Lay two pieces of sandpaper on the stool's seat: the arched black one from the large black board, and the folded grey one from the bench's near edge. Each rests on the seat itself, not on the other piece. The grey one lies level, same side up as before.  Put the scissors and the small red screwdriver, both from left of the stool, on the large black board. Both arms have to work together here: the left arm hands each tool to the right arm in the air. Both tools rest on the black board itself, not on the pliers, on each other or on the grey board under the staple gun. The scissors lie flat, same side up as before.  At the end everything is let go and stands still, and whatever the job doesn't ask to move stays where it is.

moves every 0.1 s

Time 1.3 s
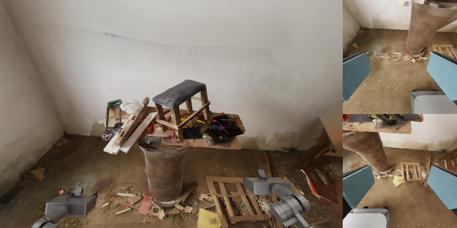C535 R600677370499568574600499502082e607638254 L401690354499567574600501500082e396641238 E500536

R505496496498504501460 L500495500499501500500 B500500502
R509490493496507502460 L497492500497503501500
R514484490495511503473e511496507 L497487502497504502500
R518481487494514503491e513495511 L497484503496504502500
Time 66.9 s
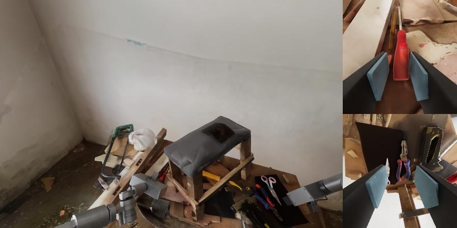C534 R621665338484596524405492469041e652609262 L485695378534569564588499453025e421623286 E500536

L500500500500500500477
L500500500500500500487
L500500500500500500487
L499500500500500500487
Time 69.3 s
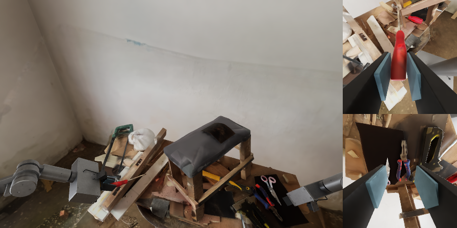C534 R621665338484596524405492469041e652609262 L441654346564572526538499408021e349600283 E500536

L491492496500504500490
L496498500
hold
hold
L504503498500501500490e502503500
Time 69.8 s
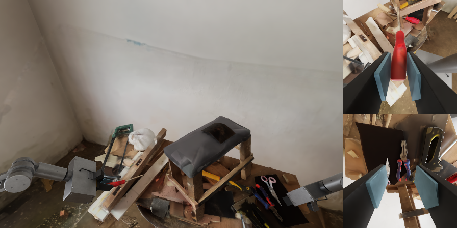C534 R621665338484596524405492469041e652609262 L439653345565572525536500407021e349600282 E500536

L513514492500503500490e509513499
L525526483500505500490e518527496
L536536473499506500490e527538491
L546542464499507500490e535546485
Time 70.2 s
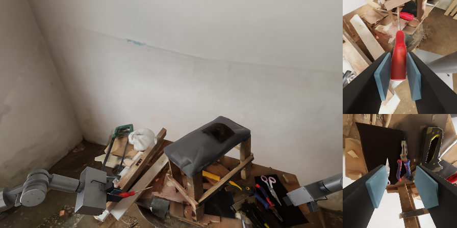C534 R621665338484596524405492469041e652609262 L451665337566572520529500404021e357611278 E500536

L554544457499508499490e543550478
L561541451499508498490e551551469
L564534447500506498490e555547461
L566527445500504497490e558542454
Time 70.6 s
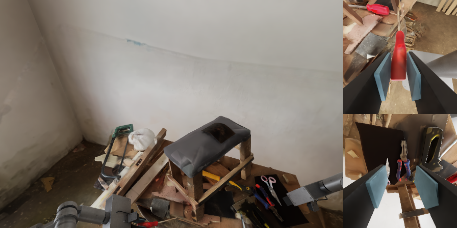C534 R621665338484596524405492469041e652609262 L477682317569571514520501402020e379631265 E500536

L563519447500502497490e560533450
L559510452e559524450
L551504459499500498490e554514454
L544498467499499498490e549507458
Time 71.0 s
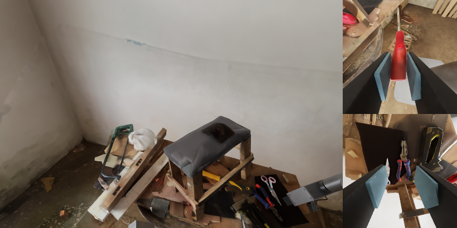C534 R621665338484596524405492469041e652609262 L500686298570570514519501402020e402641245 E500536

L535496474498498498490e540502465
L524496483499498499490e528499474
L513497490e517499484
L505498496e505499494
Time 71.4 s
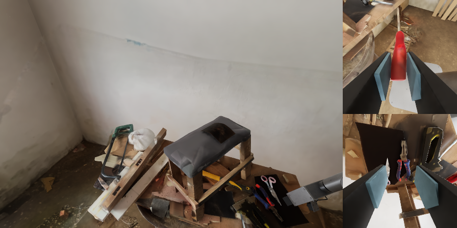C534 R621665338484596524405492469041e652609262 L509685292571569515521499402020e414641236 E500536

hold
hold
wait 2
R491504498500497500500e497503501
R467516492498488499500e486511507
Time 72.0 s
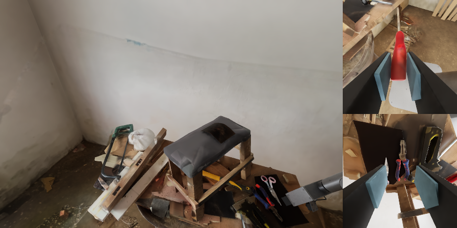C534 R620665338484596524406492468041e651610262 L509685292571569514521499402020e414641236 E500536

R437528482495477499500e472520515
R412533473494468499500e459527519
R394531464496461499500e447529520
R381524455498456501500e436529519
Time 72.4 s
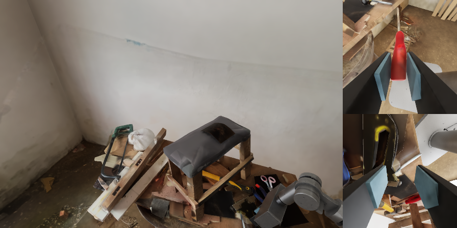C534 R578680324478597506436491423041e631621270 L509685292571569514521499402020e414641236 E500536

R378513449500454502500e430525516
R384500447503455503500e428519512
R397491448506458503500e431513506
R414485454507465504500e440507502
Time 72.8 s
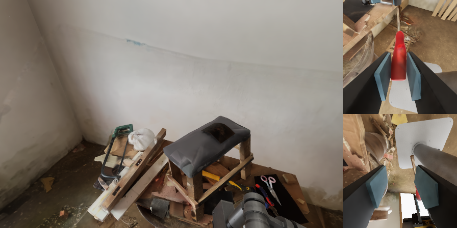C534 R532680302475597497496496400041e603629274 L509685292571569514521499402020e414641236 E500536

R436484463506474504500e454503500
R465489478504485502500e473500500
R486495492501494501500e489500500
R498499499
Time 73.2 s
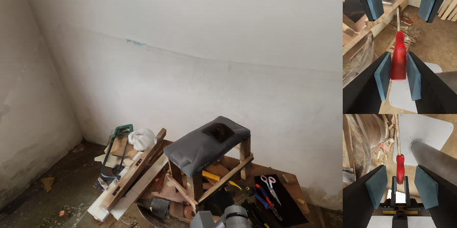C534 R519676294473596496517501401041e592630274 L509685292571569514521499402020e414641236 E500536

hold
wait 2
R496511500e499502497
R491531499500501500500e498504491
R492534499e498505490
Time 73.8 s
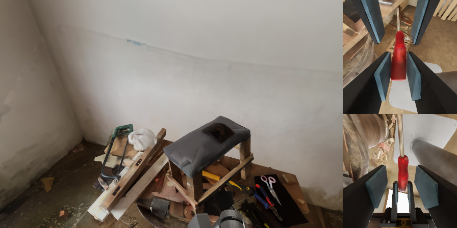C534 R517684294472596496516501401041e592630272 L509685292571569514521499402020e414641236 E500536

R497517498e499502495
R500502499
hold
hold
hold
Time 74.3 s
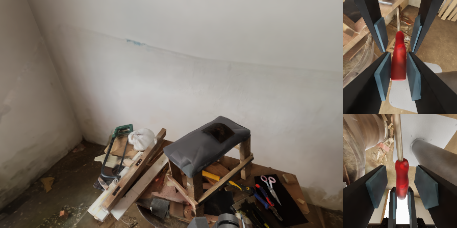C534 R516686294473596496516500401041e592631271 L509685292571569514521499402020e414641236 E500536

R500500500500500500465
R500500500500500500465
R500500500500500500480
R500500500500500500488
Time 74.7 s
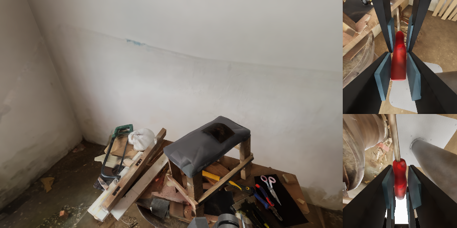C534 R516686293473596496516500401020e592631271 L509685292571569515521500402020e414641236 E500536

R500500500500500500488
R500500500500500500488
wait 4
L500500500500500500524
L500500499500500500524
L500500500500500500514
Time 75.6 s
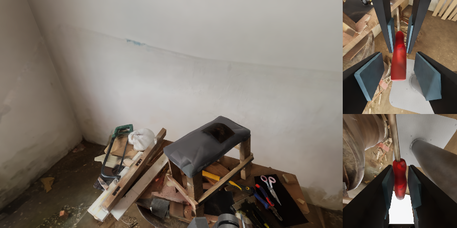C534 R516686293473596496516500401020e592631271 L509685292571569515521500402043e414641235 E500536

hold
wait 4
R508493503 L496493501503497498500
R516485507 L491486503505494496500
R524477511 L487480504507492495500
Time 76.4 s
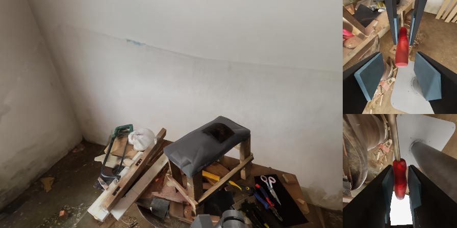C534 R521682295473596495516500401020e595630273 L506680294572565523527505404043e413641229 E500536

R530472513 L484475506510491494500
R532470515 L483473505511490493500
R532470515 L483473505510489493500
R532470515 L483473505510489493500
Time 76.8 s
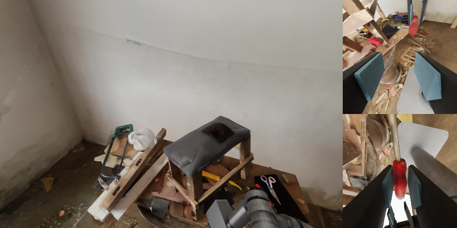C534 R533671300473596495516499401020e603628277 L500669297573553542541515410043e410638215 E500536

R532470515 L482473505510490493500
R525476513 L487479503508492495500
R519481510 L490485502506494496500
R510490505 L495493501502497498500
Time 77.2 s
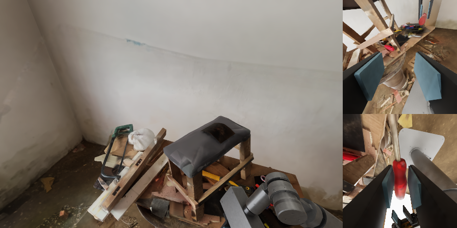C534 R545660305473596495516500401020e610624282 L494659299571540558554523419043e410634203 E500536

R502498502
hold
hold
hold
R503501505500503500490e502500499
